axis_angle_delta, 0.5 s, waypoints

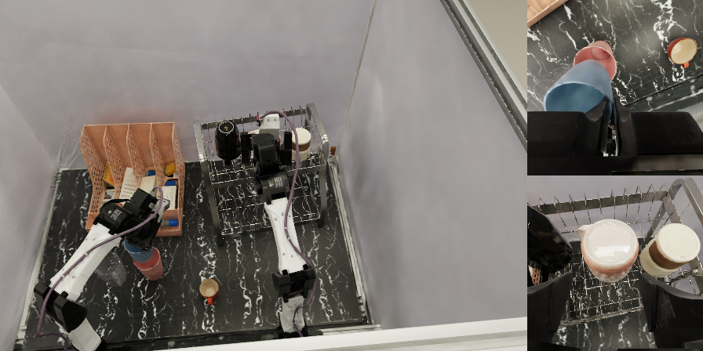R 465 -257 434, 93 -8 -35, -8 -100 1, 88. L 268 118 243, 28 -14 -95, -47 -88 -1, 5. Camera -320 -183 1419, 57 -5 -82, -8 -100 0

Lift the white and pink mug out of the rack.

right position: 3.1 -0.5 -1.6; rotation: 0.68 0.00 -0.73 0.7; gripper: 8.9
left position: 0.6 -0.5 -3.4; rotation: -0.91 -0.24 0.35 1.7; gripper: 0.0
